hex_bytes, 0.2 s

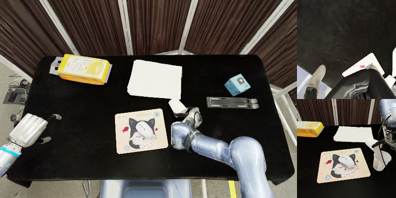R 163 817 255, -57 59 57, 82 36 45, 69, tips -20 83 130, -34 137 142, -31 77 86, -48 80 77, -59 83 58. L -395 658 135, 35 93 12, 43 -27 86, 81, tips 11 81 130, 26 152 141, 27 84 83, 38 88 64, 54 84 56. Camera 854, -1 93 37, 100 1 0

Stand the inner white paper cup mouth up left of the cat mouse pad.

88A7C178F7FF7FF80956B800800800800800800800800800800800800800800800800800800800800800238800800800800800800800800800800800800800800800
